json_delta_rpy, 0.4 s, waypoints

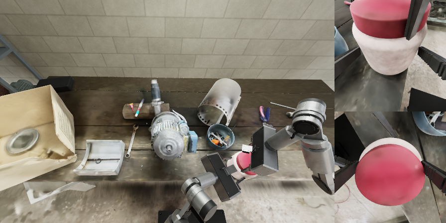R 360 -151 116, 0 0 -100, 90 -43 0, 90. L 335 -122 77, 28 -82 -50, -95 -32 -1, 87. Camera 204 208 701, 59 -2 -81, -1 -100 2

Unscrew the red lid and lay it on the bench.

{"right": {"position": {"x": -3.6, "y": 1.6, "z": 0.2}, "rotation": {"roll": 0.2, "pitch": 0.1, "yaw": 11.5}, "grip": 0.65}, "left": {"position": {"x": 0.1, "y": 0.2, "z": 0.1}, "grip": 0.88}}
